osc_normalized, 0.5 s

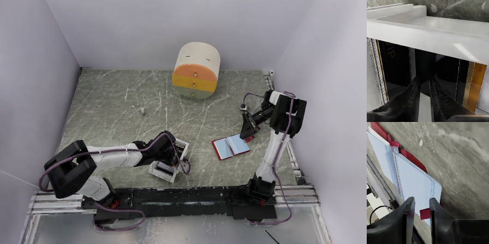R 291 -312 21, -25 76 -61, 18 -58 -80, 19. L 199 44 39, 27 -53 -80, -79 36 -50, 9. Camera -175 35 938, 51 -5 -86, -3 -100 4

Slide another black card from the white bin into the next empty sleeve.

[0.000, 0.000, 0.000, 0.000, 0.000, 0.000, 0.58, -0.003, -0.010, -0.061, 0.000, 0.000, 0.000, 0.82]
